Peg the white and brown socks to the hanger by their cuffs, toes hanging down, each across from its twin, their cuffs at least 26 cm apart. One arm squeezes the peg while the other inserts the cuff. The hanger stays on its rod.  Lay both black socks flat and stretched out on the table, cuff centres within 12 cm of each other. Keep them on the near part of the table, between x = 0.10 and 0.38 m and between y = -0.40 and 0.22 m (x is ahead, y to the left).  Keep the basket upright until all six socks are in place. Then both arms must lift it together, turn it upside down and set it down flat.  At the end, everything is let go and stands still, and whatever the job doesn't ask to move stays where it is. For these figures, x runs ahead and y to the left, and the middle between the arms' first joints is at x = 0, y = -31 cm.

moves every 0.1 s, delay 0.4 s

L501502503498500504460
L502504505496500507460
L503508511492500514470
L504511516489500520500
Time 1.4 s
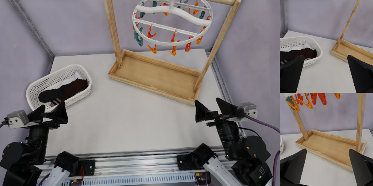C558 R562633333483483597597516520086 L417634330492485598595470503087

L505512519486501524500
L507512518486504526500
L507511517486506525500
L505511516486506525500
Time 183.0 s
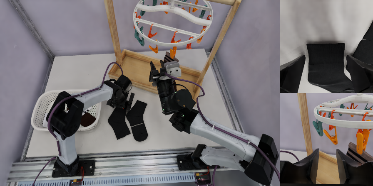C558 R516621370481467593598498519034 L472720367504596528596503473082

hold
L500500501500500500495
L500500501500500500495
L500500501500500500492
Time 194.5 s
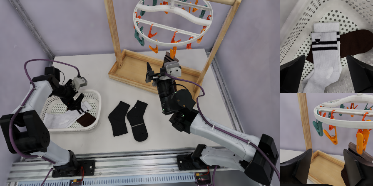C558 R516621370481467593598498519064 L415699365532590528567499425083

L497516499497496508500
L497513498498497507500
L496510497498497506500
L496508497498497505500
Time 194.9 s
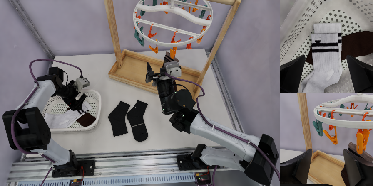C558 R516621370481467593598498519064 L415702365529592525568499426083

L496508497498497505500
L496508497499497504500
L497507497499498504500
L497505498499498503500
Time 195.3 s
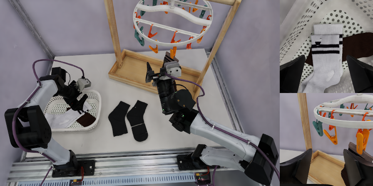C558 R516621370481467593598498519064 L415704366527593524568500427083

L498500500
hold
hold
hold
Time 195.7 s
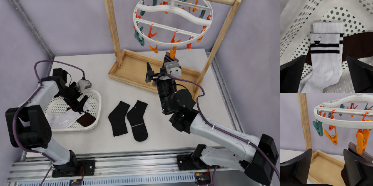C558 R516621370481467593598498519064 L414706365524594523569500428083

hold
R499499506500501500489 L500503500500501498500
R498498512501502500489 L499507500
R496496524502504501491 L498514499500501496500
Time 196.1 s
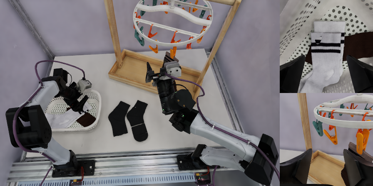C558 R516621370481467593598498519064 L414706365521595523570502429083

R495492532504505501500 L498520499500501495500
R496485533505504502500 L498521499500501494500
R497482529505503502500 L500517502501502495500
R498480521505501503500 L502512504502502495500
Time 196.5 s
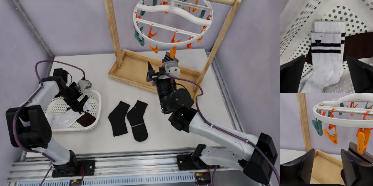C558 R515622372482468593598497518053 L414707365521595524570502429083

R497480517504500503500 L503509505502503496500
R497485514503499502500 L503508503501503496500
R496488513503499502500 L503508502501503496500
R496491511 L503507501501502496500
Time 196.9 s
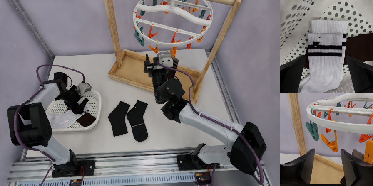C558 R514623382488469594599496512053 L413712364523595522571499430083

R496492510 L503506500500502496500
R496491506 L503505501500502496500
R497490503502498502500 L503506501500502497500
R497491500502498502500 L503508501501502497500
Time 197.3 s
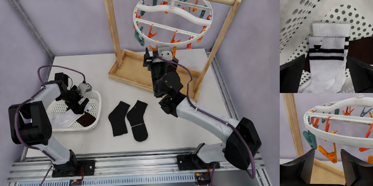C558 R514619388491466594600498509053 L413714365523595523571500430083

R497493500 L503509501501502497500
R497494500 L503508500500502497500
R497494500 L503505501500502497500
R497494500 L503503501500502497500
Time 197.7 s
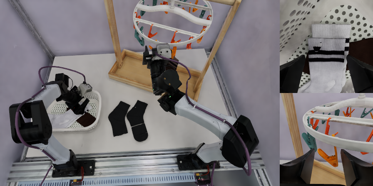C558 R514619390491466594600498509053 L413715365523594523571500430083

R498496500 L503503501500502497500
R499498500 L503503501500502497500
L503503501500502497500
L503503501500502497500
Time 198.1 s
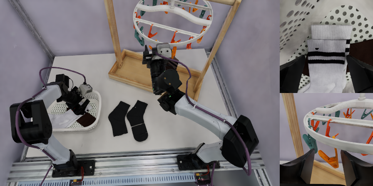C558 R514618390491465593600498509053 L413717365523594523571500430083

L503503501
L503503500
L502503500
L502503500
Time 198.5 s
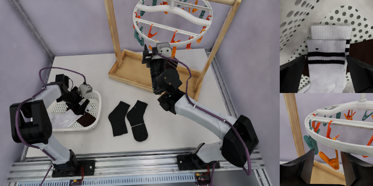C558 R513617390490465593599499511053 L413717365525594523571499429083

L502501500500501499495
L502500500500501499495
L502500500500501499492
L500500500500500500492
L500500500500500500492
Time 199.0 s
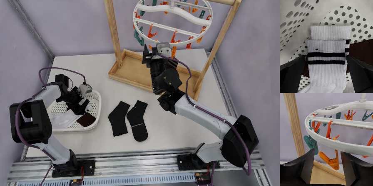C558 R513617390490464593599499511053 L413717365525594523570499429083

L499500501500500501492
L499500501500500501492
L499500501500500501495
L498500501500500501495
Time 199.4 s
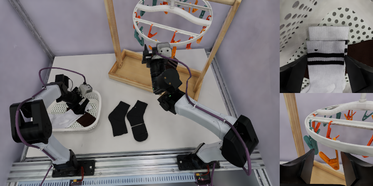C558 R513617390490464593599499511053 L414717365527593523570497428073

L498500501500500501506
L498500501
hold
hold
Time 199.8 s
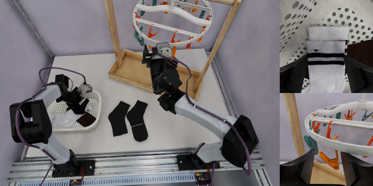C558 R513617390490464593599499511053 L414717365527593523570497428072

hold
R500501501 L499496501
R500502503 L499492500
R500503504 L499484500
R499503505 L499476500
R499502503 L499466500
R499501502 L500460498500500500500
L500455496
L500454494
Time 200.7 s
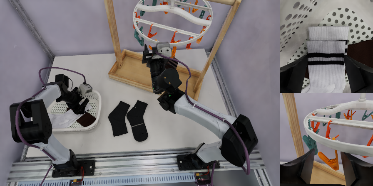C558 R513618391490465593599499510053 L414716365527593523570497428072

R498500500 L501457493
R497500500 L501462491
R497500500 L501468490
R498500500 L501471491
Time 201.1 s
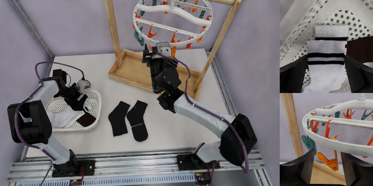C558 R514618391491465593600499509053 L414708367527593523570497428072

L501473492
L501474493
L500475494
L500475494
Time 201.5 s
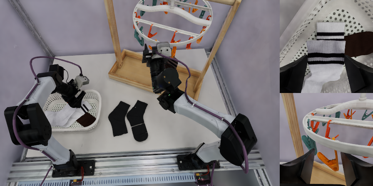C558 R513618391490464593599499510053 L413701367527594522570497429072

L501475495
L501477495
L501480495503500500500
L500482495503500500500
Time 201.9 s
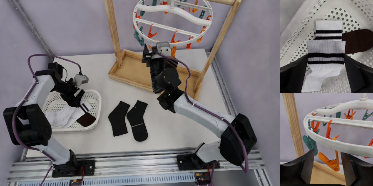C558 R513618391490464593599499511053 L414698366527594521570496429072

L500484495503500500500
L501484496
L501484496
L501486497
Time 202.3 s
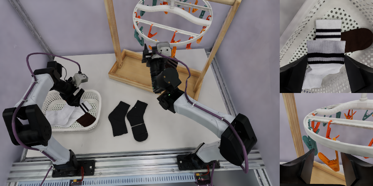C558 R513618391490464593599499511053 L414696366527594521570496429072

L501490498
L501497499
hold
L500503500
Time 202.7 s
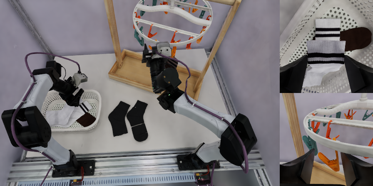C558 R513618391490464593599499511053 L414694366527594522570496428072

L500502501
L501502501
L501502501
L501502501
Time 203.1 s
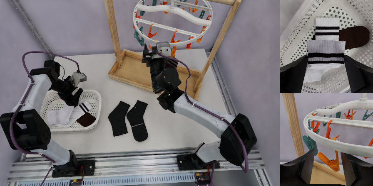C558 R513618391490464593599499511053 L414691365527593524570498428072

L500502500
L500502500
L500502501
L501502501
L501502500
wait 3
R500500500500500500460 L501489500503501497500
R500500500500500500460 L502479501505503494500
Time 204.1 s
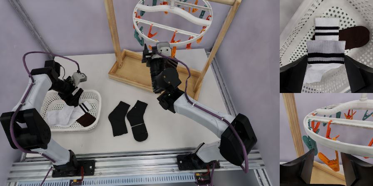C558 R513618391490464593599499511053 L414692365527594523570497428072

R500500500500500500460 L504464501508505490500
R500501500500500499482 L504452500511506487500
R500501500500500499486 L506450497511507486500
R499501500500500499486 L510448495512509485500
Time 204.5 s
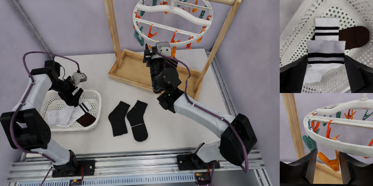C558 R513618391490464593599499511043 L414692365527593523570497428072

R499501499500500499486 L514447494513511484500
L515457493511510485500
L518456494513511484500
L521454495514512483500
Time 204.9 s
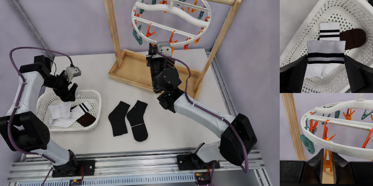C558 R514618392490464593599499510015 L413680367537588531566498425072

L524450497517513482500
L526447498520514481500
L530452498519514480500
L533453499519514479500
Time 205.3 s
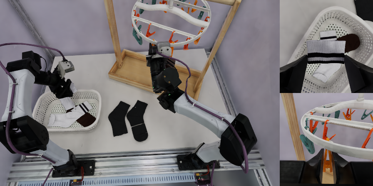C558 R514618392490464593599499510015 L416668367550578537560499420072

L539456501517513478500
L544458502516513477500
L549464503514512476500
L554468505513512475500
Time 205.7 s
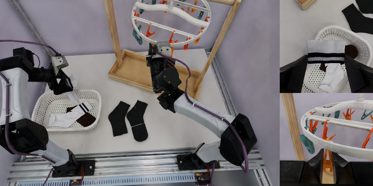C558 R514618392490464593600499510015 L420657368563566541551504414072

L543476502509509480500
L542481505506508480500
L543483507505507480500
L544487506503507480500
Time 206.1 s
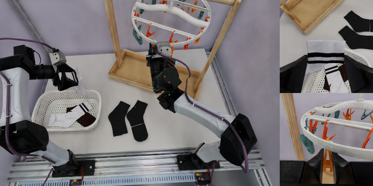C558 R514618392490464593600499510015 L431647370579545541542509410072

L547486507504507480500
L546482510505507479500
L546482510505507480500
L548481511505508479500
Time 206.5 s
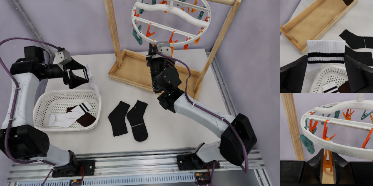C558 R514618392490464593600499510015 L444645372588529537537507407072

L551481510505508478500
L552483509505508478500
L556487509503508477500
L559490509502508476500
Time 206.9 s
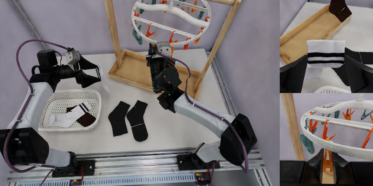C558 R514618392490464593600499510015 L456646375594514533533501406072

L555488508502506477500
L554485507503504477500
L551483507503502477500
L536478506503499480500
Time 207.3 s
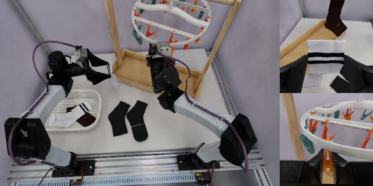C558 R514618392490464593600499510015 L468644378597499524524499403072

L534471508504498481500
L535470509504497482500
L527473509503497485500
L529480509501496488500
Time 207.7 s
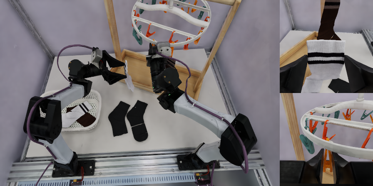C558 R514618392491464593600499510015 L485648380598485514513494401072

L527482510499495490500
L521482510499495491500
L524485510499495492500
L522490511498494494500
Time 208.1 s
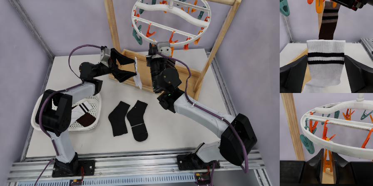C558 R514618391491464593600499510015 L496644381596475509509498400072

L522490513498493495500
L516491511498493496500
L513492511498493496500
L511493512498493496500
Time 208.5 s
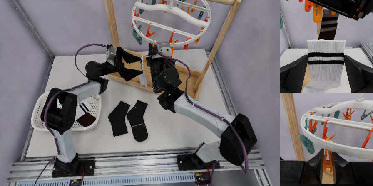C558 R514618391491464593600499510015 L503641381595471508508499400072

L511492512498494496500
L512493511498494496500
L512493510498494496500
L511493510499494496500
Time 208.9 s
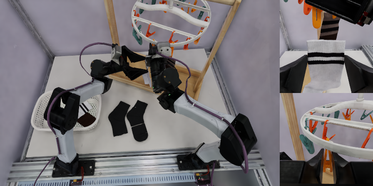C558 R514618391491464593600499510015 L508641382595470509508498400072

L511493510499494496500
L508493510499494496500
L505494509499494496500
L503494509499495496500
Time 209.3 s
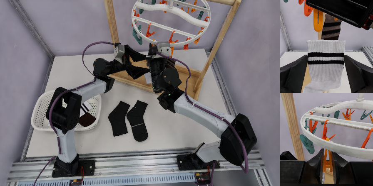C558 R514618391491464593600499510015 L511640383595470509509497400072

L502493508499495496500
L502493508499495496500
L501493507499495496500
L501494507499495496500
